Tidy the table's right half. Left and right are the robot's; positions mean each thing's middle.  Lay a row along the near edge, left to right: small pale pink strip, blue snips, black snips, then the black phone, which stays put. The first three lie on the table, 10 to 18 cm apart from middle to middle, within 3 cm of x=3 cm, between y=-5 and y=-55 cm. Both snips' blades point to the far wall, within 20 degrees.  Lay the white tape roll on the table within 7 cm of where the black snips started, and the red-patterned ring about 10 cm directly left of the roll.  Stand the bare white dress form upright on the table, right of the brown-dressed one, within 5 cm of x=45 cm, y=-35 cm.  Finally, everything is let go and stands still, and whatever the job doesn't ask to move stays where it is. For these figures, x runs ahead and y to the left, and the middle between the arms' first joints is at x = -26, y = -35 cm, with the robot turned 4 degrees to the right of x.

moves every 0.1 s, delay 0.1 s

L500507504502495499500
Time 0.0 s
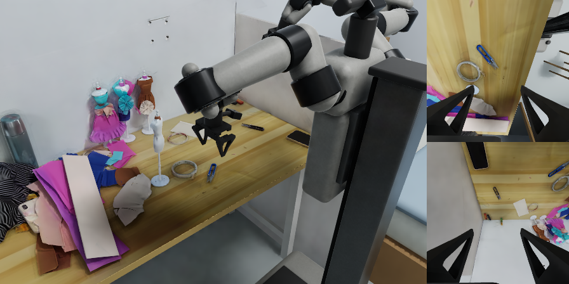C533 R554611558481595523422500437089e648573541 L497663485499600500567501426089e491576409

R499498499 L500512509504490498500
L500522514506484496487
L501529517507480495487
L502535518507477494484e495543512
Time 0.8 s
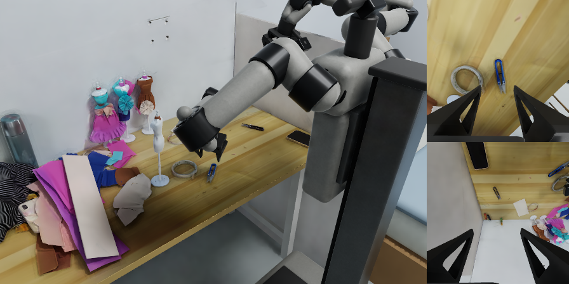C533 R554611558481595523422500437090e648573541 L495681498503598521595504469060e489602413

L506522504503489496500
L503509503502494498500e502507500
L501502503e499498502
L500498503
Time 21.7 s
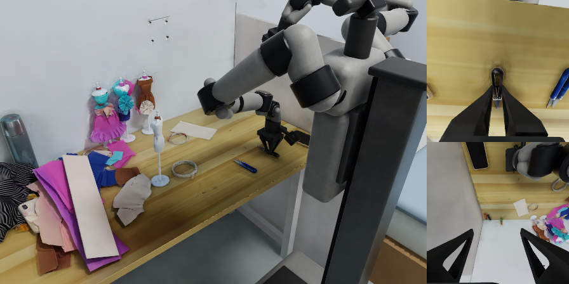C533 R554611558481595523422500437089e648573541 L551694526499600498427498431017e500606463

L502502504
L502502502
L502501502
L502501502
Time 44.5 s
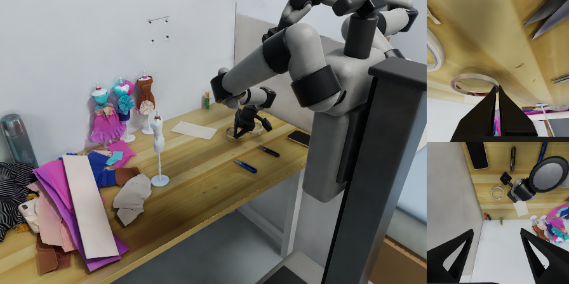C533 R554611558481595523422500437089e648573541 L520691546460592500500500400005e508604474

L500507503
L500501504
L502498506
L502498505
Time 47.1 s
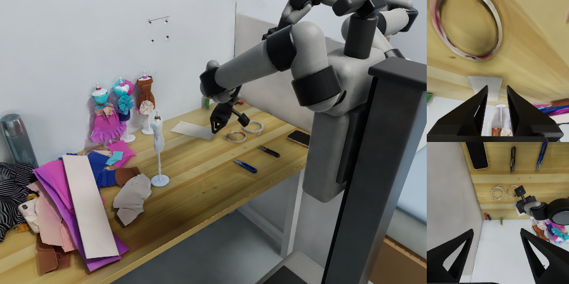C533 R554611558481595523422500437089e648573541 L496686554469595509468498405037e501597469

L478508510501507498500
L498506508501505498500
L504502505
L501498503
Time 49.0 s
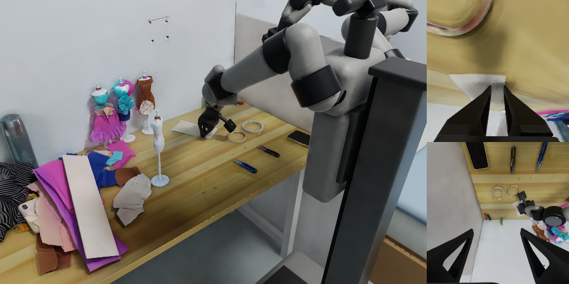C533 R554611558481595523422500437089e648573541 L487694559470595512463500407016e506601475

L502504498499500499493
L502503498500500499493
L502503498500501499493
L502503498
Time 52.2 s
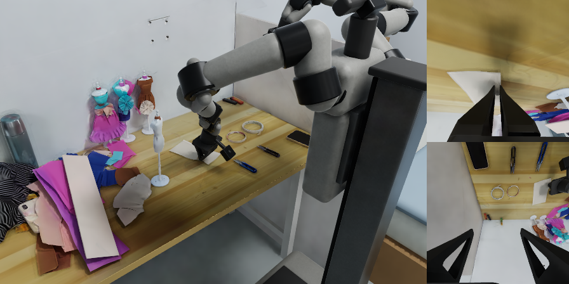C533 R554611558481595523422500437089e648573541 L486692510475595516443499418008e490583438

L510498450501507500493
L511497451501506500493
L517497452501507500493
L519497454502507500493
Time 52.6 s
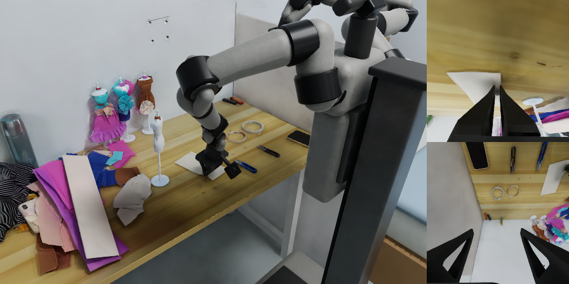C533 R554611558481595523422500437089e648573541 L491692491476596518436499423008e490576425

L523498458502506500493
L523498462501506500493
L520498471501505499493
L515498478502504500493e508499476
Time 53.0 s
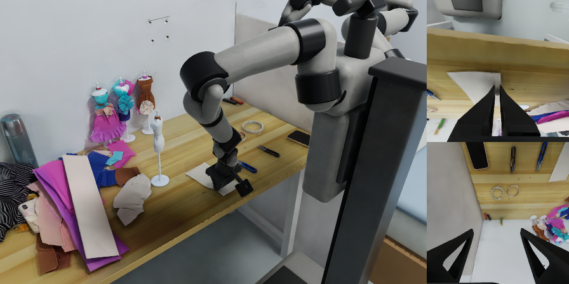C533 R554611558481595523422500437089e648573541 L501692469478596520429498430008e494571413

L508502490502503500493e504506482
L506509492
L504508496
L500503501
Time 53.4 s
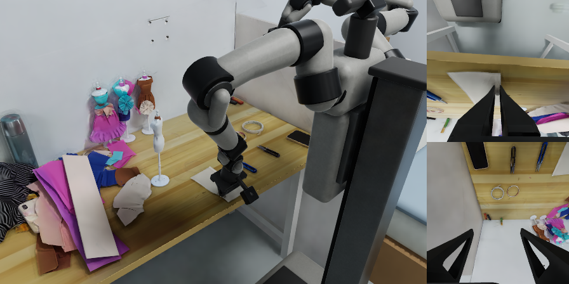C533 R554611558481595523422500437089e648573541 L504693465479595522427500432008e496571408

L500501503
L500501503
L500500503
L500500503
L500500502
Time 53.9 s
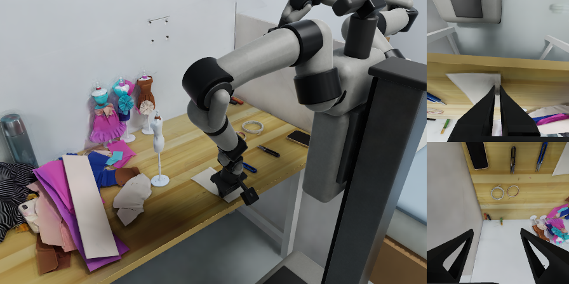C533 R554611558481595523422500437089e648573541 L504693464479595522427500432008e496572408

hold
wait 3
L499500500500500500540
L500500500500500500540
L500500500500500500531
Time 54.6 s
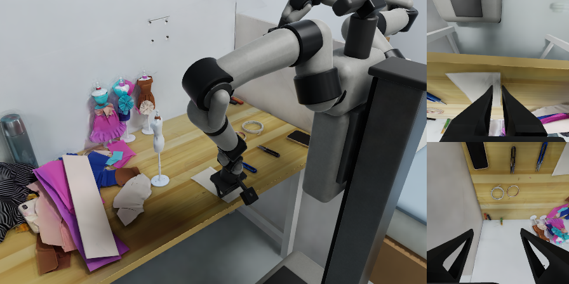C533 R554611558481595523422500437089e648573541 L504693464479595522427499432027e495572408

L501500500500500500511
hold
hold
hold
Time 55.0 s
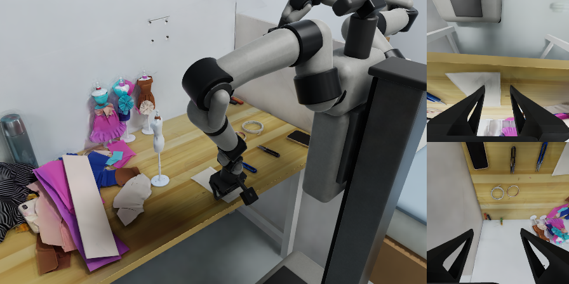C533 R554611558481595523422500437089e648573541 L504693464479595522427499432048e496571407

hold
L499488500501500501500
L498475500502499503500
L484459504507496509507
L469452505510494514507
L457451509513492516509e527482466
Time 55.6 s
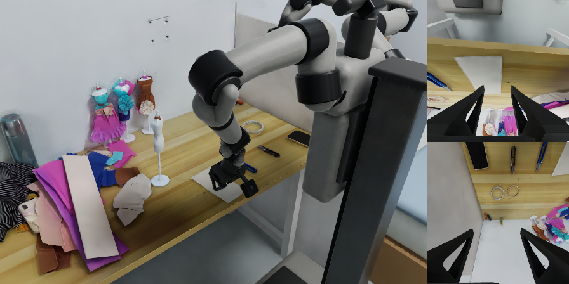C533 R554611558481595523422500437089e648573541 L501682467472592528428500431052e500566402

L451452511513492516506e523488471
L450456509513492516509
L453459507512492515506
L454458511512493515508
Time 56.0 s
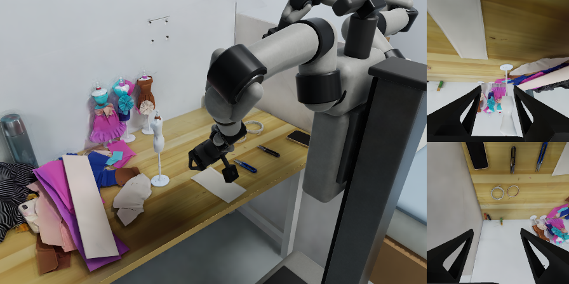C533 R554611558481595523422500437089e648573541 L483664471450576540436498423063e508561392

L454457512512494516506
L463466508509495512506
L473476504506495508500
L485487502504497505500
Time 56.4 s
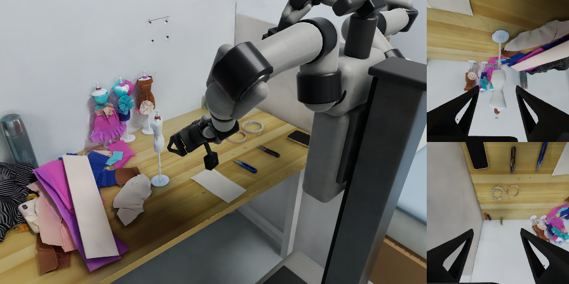C533 R554611558481595523422500437089e648573541 L468650476435560547441500419071e510559390

L493495499
L498499498
L498499498
L498499499
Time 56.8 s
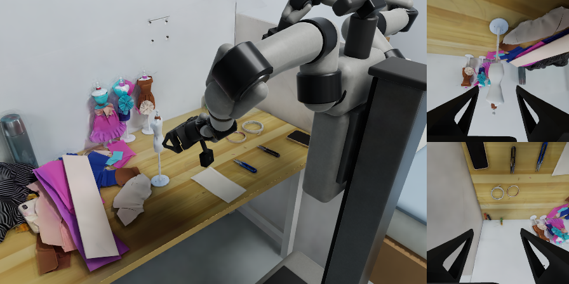C533 R554611558481595523422500437089e648573541 L465648477432556547443500418072e509559391

hold
L499500498
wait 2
L491500507501500503500
L482501514503500506500
L476504522506501508500
L475507526507501508500
L480509521504501505500
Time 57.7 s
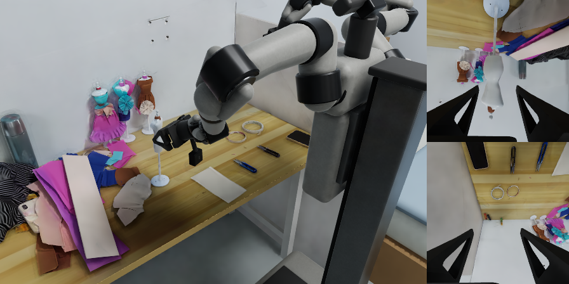C533 R554611558481595523422500437089e648573541 L456647482426545550444500417072e504562396

L486507517502501503500
L488505513
L487505511
L494504507500501499460
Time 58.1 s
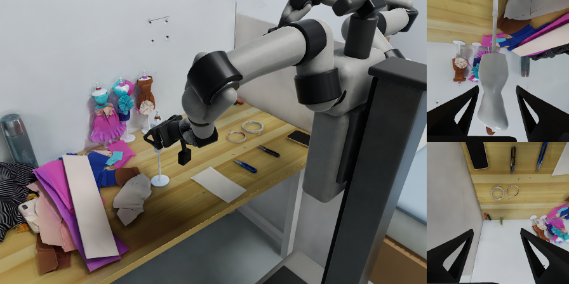C533 R554611558481595523422500437089e648573541 L448648488424540551444499417072e498567402

L501504503500501498460
L504505501499501498460
L503505500499501498460
L503505500499501499460
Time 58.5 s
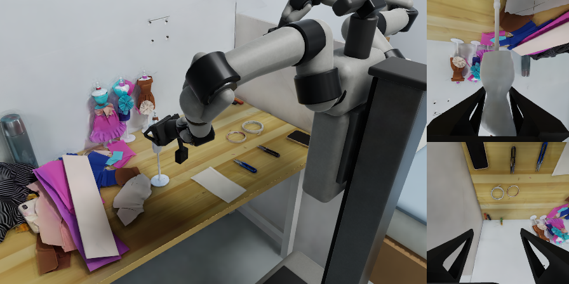C533 R554611558481595523422500437089e648573541 L446648489424539551444499417044e498567404

L504505501500501498460
L503503501
L503504500
L501500499
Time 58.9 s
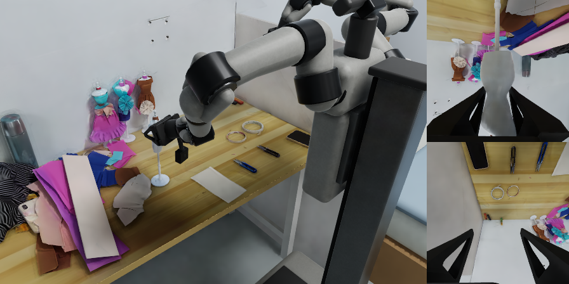C533 R554611558481595523422500437089e648573541 L447648490424540552443500418044e498567404

L501497499
L502492500
L501487501
L499485501
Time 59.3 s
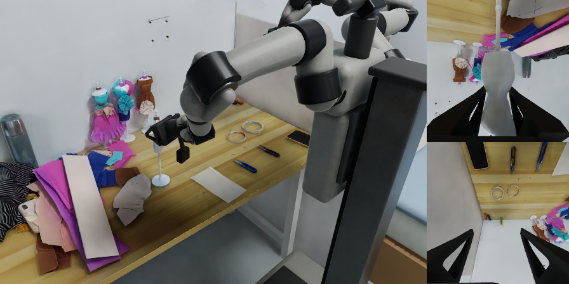C533 R554611558481595523422500437089e648573541 L448648490425542552443500418044e498567403

L498483501
L499487502
L498491502
L498494502
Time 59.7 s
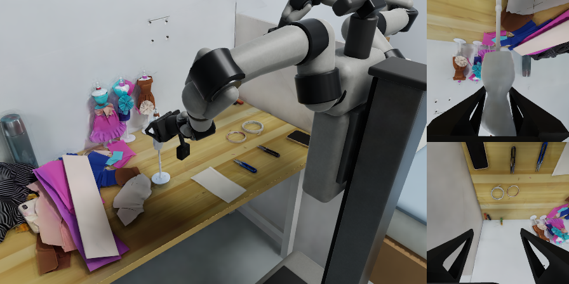C533 R554611558481595523422500437089e648573541 L448645489425542552443500418044e500565401

L499494502
L498494501
L498494502
L499495501
L500497501
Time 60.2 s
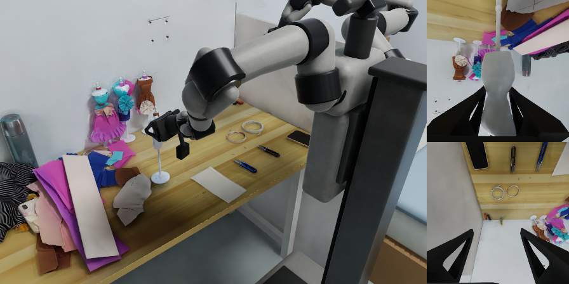C533 R554611558481595523422500437089e648573541 L448645490425542552443500418044e500565401

L500498501
hold
hold
L501500511
L501500521
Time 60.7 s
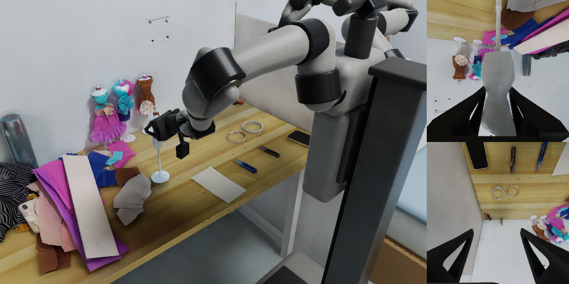C533 R554611558481595523422500437089e648573541 L448644490425541552443500418044e499565402

L502499537500502501490
L502500545
L504502554499502500490
L506505560499503499490
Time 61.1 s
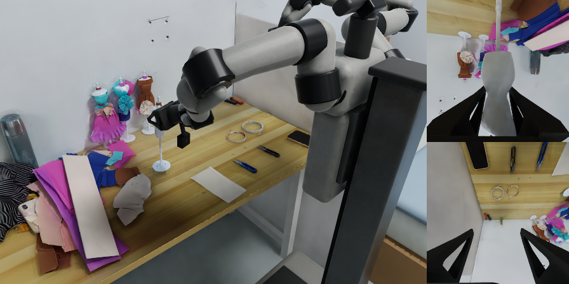C533 R554611558481595523422500437089e648573541 L448642505426540554441499419044e495568410

L507505563500504499490
L507505562500503499490
L507505562499503499490
L508505563499503499490
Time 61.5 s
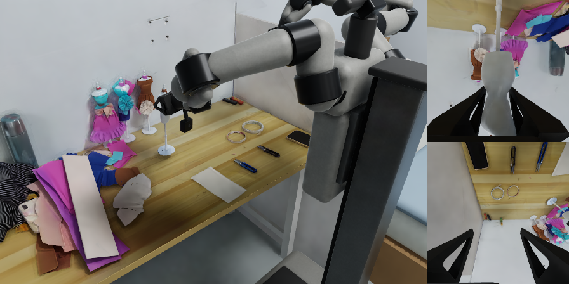C533 R554611558481595523422500437089e648573541 L450642530429540557437499422044e490575427

L508504563500503499490
L509505563500503499490
L509506563500503499490
L510505564500503499490
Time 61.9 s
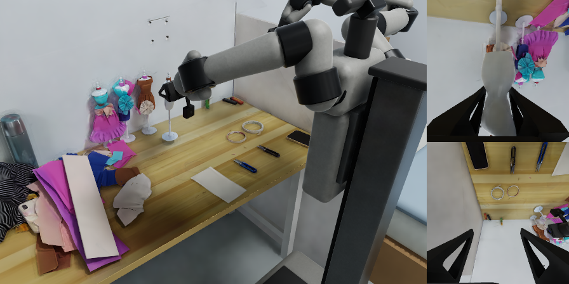C533 R554611558481595523422500437089e648573541 L451642555430540560435499424044e490582445

L512506561500504499490
L512505558500504499490
L511511545500503499490
L510514535500503499490
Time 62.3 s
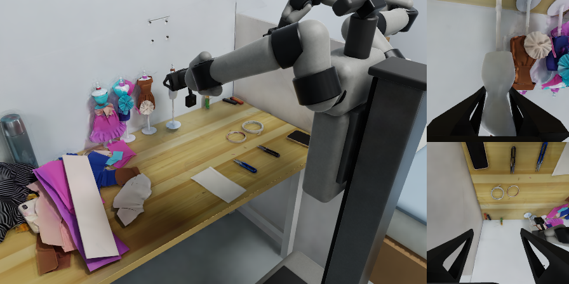C533 R554611558481595523422500437089e648573541 L453643578432539562432499427044e497589464

L509520519
L504520506
L502513501
L499506499
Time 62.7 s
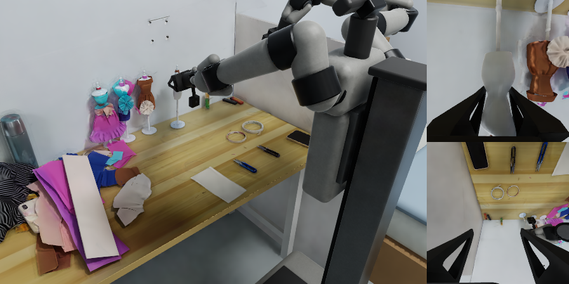C533 R554611558481595523422500437089e648573541 L456648586435540564429499429044e502594473

L499503499
L499503499
L500503500
L500503499
L499503499
L500503499
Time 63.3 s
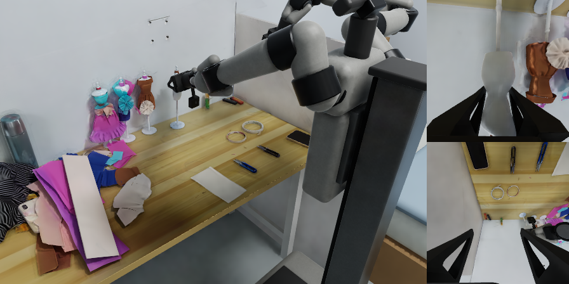C533 R554611558481595523422500437089e648573541 L456648586434540564430499429044e502594473

L500503499
L500503499
L500503499
L500502499
L500502499
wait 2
L500501500500500500534
L500501500500500500534
L500501500500500500529
L500495502500500500509
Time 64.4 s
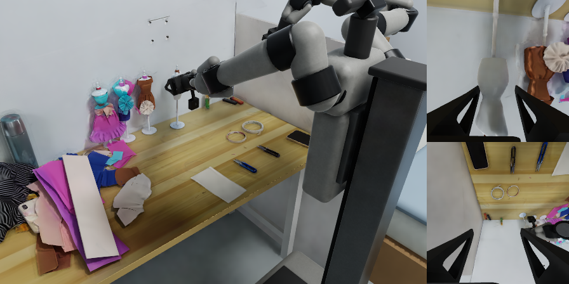C533 R554611558481595523422500437089e648573541 L455650585434541563430499428071e502595473

L500494502
L500496502
L500496502
L507496495
